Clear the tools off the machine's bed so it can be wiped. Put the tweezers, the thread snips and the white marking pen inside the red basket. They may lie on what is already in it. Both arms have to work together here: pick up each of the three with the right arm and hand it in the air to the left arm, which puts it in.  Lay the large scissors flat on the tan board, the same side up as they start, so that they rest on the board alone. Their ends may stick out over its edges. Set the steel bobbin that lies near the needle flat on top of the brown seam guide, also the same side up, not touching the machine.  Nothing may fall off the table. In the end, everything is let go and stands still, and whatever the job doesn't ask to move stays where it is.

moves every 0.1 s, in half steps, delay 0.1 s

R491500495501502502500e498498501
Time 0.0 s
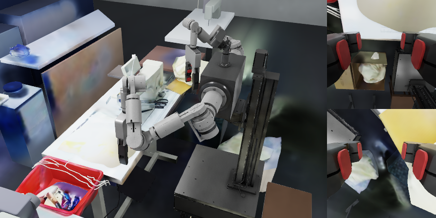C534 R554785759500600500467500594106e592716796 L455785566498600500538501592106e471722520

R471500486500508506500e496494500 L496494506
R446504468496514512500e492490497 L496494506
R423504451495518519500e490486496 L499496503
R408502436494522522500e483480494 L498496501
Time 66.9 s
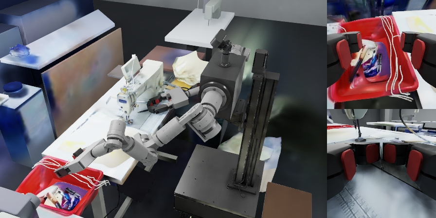C534 R473798697407519469469500595002e629765774 L381772532436565540553500585106e485749522

R504458500497500510498
R507456502497500510498
R505476502498500507498
R501496502
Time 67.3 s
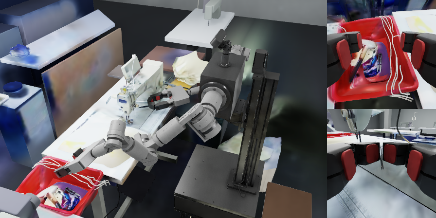C534 R474790697405511469469501595002e630764775 L381772532436565540553500585106e485749522

hold
hold
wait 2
R496504489501498497498e496504495
R486516460502490493498e478508494
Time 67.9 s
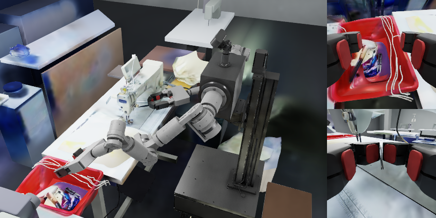C534 R474790697406511469469500595002e629763775 L381772532436565540553500585106e485749522

R481526424502478488498e454508497
R481518387504466488498e432504497
R493504358503458490498e419502496
R510478346502452495498e412496494
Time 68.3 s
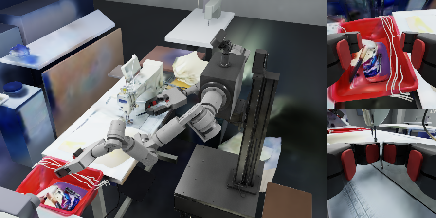C534 R471794679414519452452501587002e619764775 L381772532436565540553500585106e485749522

R527458345502448499498e411488492
R543440360496452501498e412474505
R541440398497462503498e434478501
R529456437499476503498e462488496
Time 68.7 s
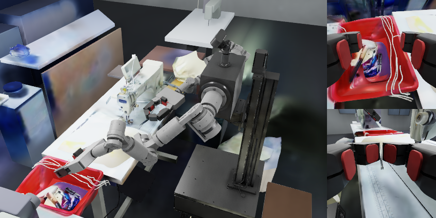C534 R477785648436519426424500565002e602762773 L381772532436565540553500585106e485749522

R512482476501490502498e484496498
R501498497
hold
hold
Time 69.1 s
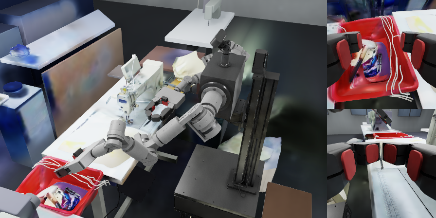C534 R480782642442519421419500559002e598761773 L381772532436565540553500585106e485749522

hold
L503504525497508499500e496496501
L518516594495532498500e490492508
L544526676493562498500e485486517
L584532740495588498500e480480525
